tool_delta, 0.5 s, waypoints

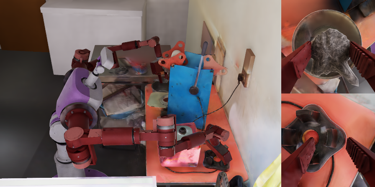R 449 1264 1205, 37 91 20, 47 0 -88, 51. L 167 1180 1903, 21 95 -22, -68 -2 -73, 56. Base. Camera 1332, 0 56 83, 100 0 0

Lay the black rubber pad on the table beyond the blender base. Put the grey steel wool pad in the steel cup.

R500500500501499500499 L493476508500500500490 B500500499
